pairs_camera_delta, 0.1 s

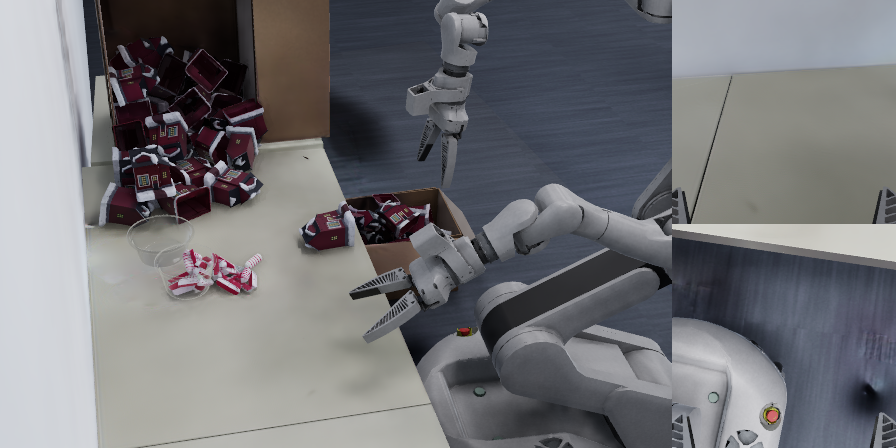R 219 -121 2337, -13 85 51, -35 -52 78, 114. L 48 166 1901, -86 49 13, -17 -52 84, 119. Base. Camera 1333, 0 -83 -56

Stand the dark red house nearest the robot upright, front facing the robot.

R: position x=+0 y=+0 z=+0 grip=+1 | L: position x=+0 y=+0 z=+0 rotation rx=+0.0 ry=-0.1 rz=+0.1 | base forward=+9 left=+3 turn_left=-0.2
